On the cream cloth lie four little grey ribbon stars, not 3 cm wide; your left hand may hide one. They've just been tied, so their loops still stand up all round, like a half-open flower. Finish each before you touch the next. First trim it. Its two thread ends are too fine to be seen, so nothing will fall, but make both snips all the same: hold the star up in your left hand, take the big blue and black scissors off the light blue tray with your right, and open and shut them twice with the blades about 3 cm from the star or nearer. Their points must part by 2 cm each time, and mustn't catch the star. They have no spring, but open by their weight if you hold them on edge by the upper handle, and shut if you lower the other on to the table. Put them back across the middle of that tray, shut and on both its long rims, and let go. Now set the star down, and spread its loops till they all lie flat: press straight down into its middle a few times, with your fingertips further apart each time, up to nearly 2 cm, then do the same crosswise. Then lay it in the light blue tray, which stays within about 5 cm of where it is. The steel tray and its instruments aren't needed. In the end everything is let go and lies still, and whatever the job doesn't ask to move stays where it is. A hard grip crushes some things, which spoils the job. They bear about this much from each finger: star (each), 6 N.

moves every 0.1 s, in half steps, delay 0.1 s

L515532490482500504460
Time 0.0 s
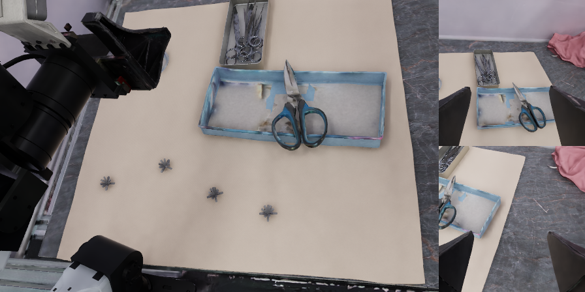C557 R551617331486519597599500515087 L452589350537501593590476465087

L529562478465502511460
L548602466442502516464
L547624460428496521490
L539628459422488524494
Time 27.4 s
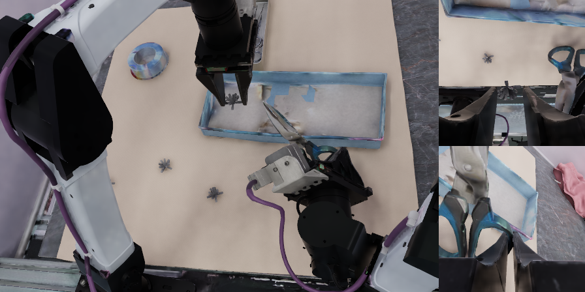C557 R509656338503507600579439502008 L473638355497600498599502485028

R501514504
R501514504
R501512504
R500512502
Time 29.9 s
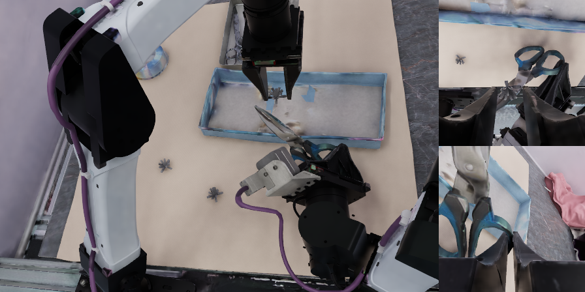C557 R509655339502505600567426503008 L490637354498600499599502486028

R534462496506514455493 L501500496
R528466494507514473493 L501500496
R524470495508512487493
R520472495508512499493
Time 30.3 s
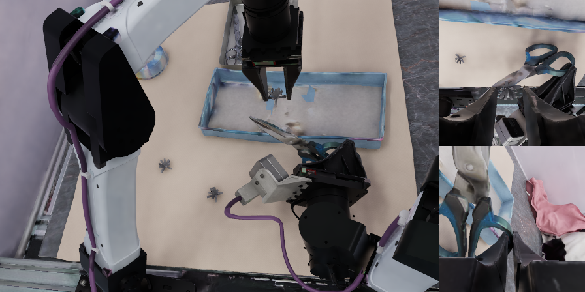C557 R512654339503505600548412503008 L490637354497600499599502487028

R518474496509510507493
R516474496507510511493
R516474496507510511493
R512474496508508513493
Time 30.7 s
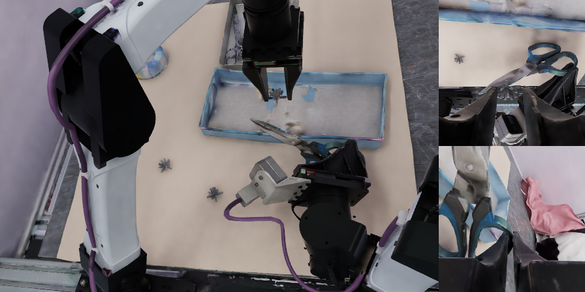C557 R512654338505505600543410502008 L490637354498600499599502486028

R508476497508506513493
R502476500508504513493
R496476501507500511493
R494480501505498509493
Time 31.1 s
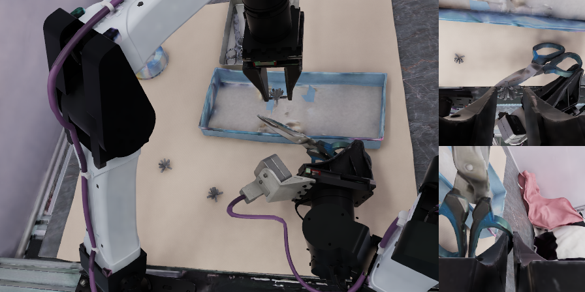C557 R515653338509503600544410499008 L490637354498600499599502486028

R492482503505498507493
R492486501503498506493
R492490501
R494494501
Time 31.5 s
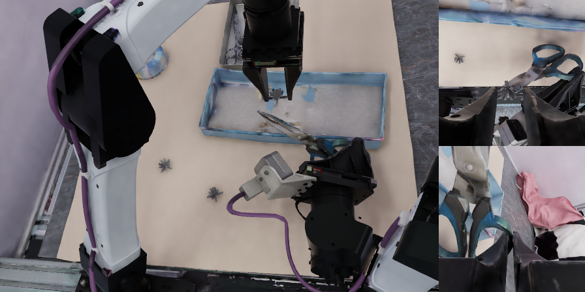C557 R515651338509502600547412497008 L490637354498600499599502486028

R494496501
R494500501
R494500501
R494500501
R494500501
R494500501
R496500502
R496500502
hold
R486506502500498518493
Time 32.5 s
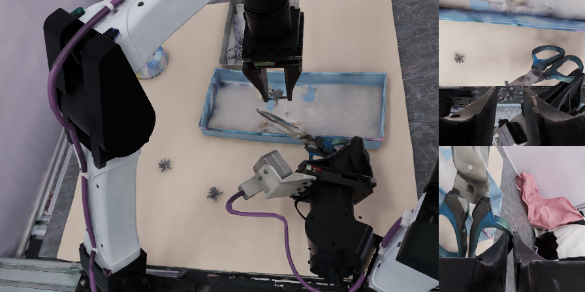C557 R514650338509501600548412497008 L490637353498600499599502486028

R476512501501498536493
R464522503500498561493
R454534502500498575493
R458540501500498575493
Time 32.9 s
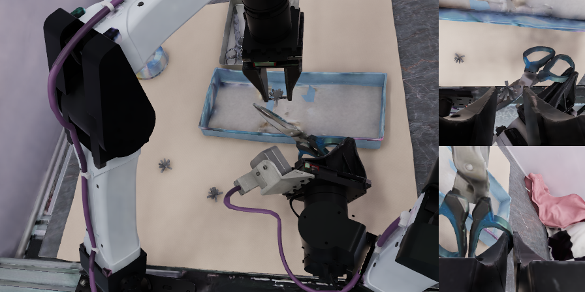C557 R512651338509501600558419496008 L490637353498600499599502486028

R462546501499498569493
R476550499496498549493
R484552498496498531493
R492550497496500515493
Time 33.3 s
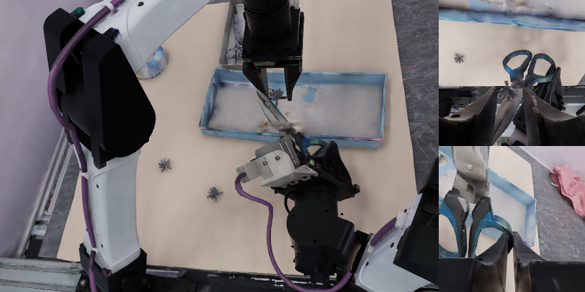C557 R506652339507502600583444495008 L490637353498600499599502486028

R496546499495500505493
R498536498
R500530498
R502528498
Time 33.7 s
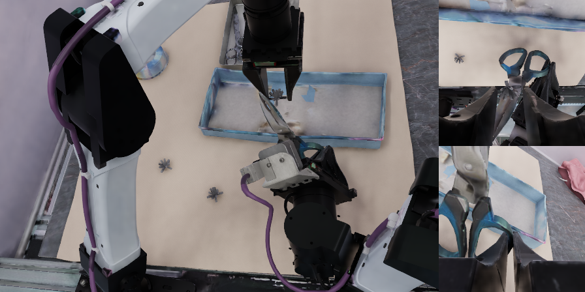C557 R504655339506503600587451496008 L490637353498600499599502486028

R502528498
R502526498
R502518498
R502508500
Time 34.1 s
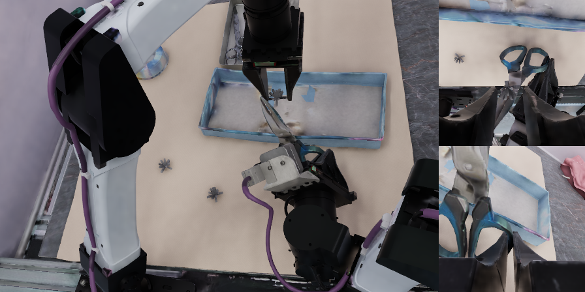C557 R504658339506504600587450497008 L490637353498600499599502486028

R502506500
R502506500
R502506500
R502506500
R502506500
R502506500
R502506500
R502506500
R504506499
R504506499
R508506499
R512506496
R516506496
R522506495
R528506494
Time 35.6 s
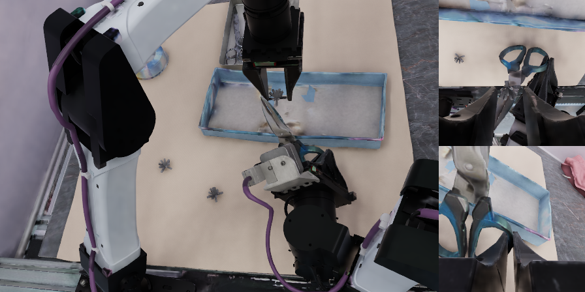C557 R504658339506504600587451497008 L490637353498600499599502486028

R531506494
R536506495
R538506495497502494493
R540506495497502492493
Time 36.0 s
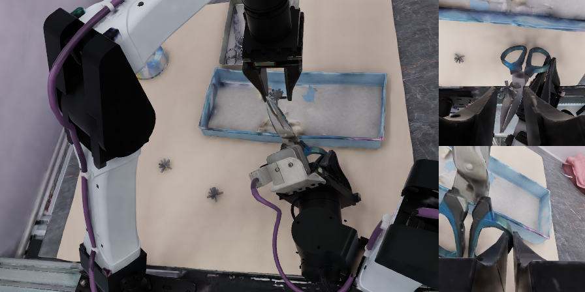C557 R505658338505503600588453497008 L490637353498600499599502486028

R539506493497502490493
R541504493496502488493
R541504493496502488493
R539502493494502487493
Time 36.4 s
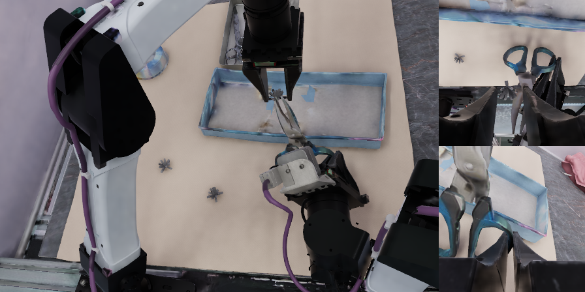C557 R508658338505503600589455497008 L490637353498600499599502486028

R537502493494502487493
R533502494494502487493
R532502496496500488493
R526502497496500488493
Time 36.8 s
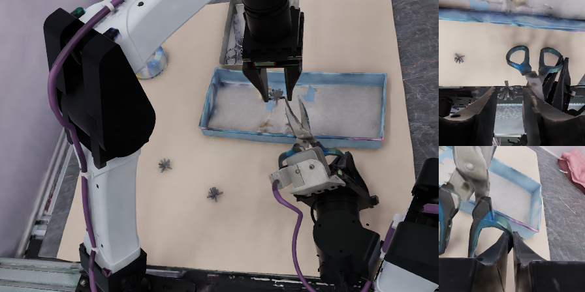C557 R511658337506503600589454496008 L490637353498600499599502486028

R522502497496500488493
R518500498496500488493
R518500498496500488493
R500500500500500500493
